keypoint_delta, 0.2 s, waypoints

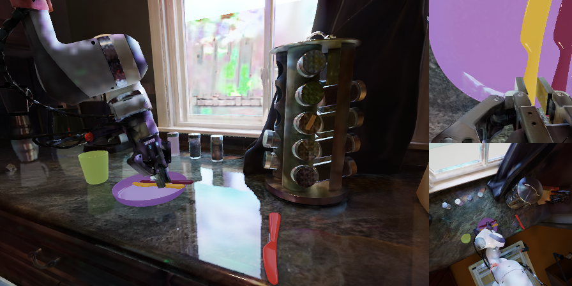R -133 214 520, 32 94 -8, 43 -7 90, 15. Camera 252, -1 23 97, 100 3 0

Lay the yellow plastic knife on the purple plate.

R500500500494501488505499512
